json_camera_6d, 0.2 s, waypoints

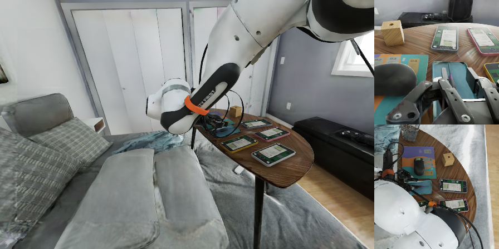R 163 -10 648, 88 16 44, 35 40 -85, 35. Camera 327, -5 -90 -42
{"arm": {"position": [0.163, -0.010, 0.648], "rotation": [0.310, -0.904, -0.294, 0.350, 0.396, -0.849], "gripper": 0.035}}

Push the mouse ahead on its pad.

{"arm": {"position": [0.152, -0.031, 0.633], "rotation": [0.298, -0.913, -0.280, 0.351, 0.378, -0.857], "gripper": 0.034}}
